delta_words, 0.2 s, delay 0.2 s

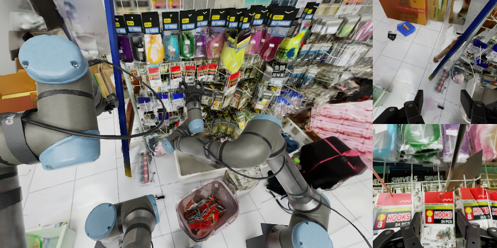R 31 476 776, -10 -36 93, 99 5 12, 65. L -282 369 357, -30 83 47, 80 -5 60, 64. Camera 1274, 2 75 66, 100 -2 0

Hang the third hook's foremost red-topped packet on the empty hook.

R up 8 away 25 ccw 3 tipleft 1 open 1 L right 0 tipaway 0 open 1
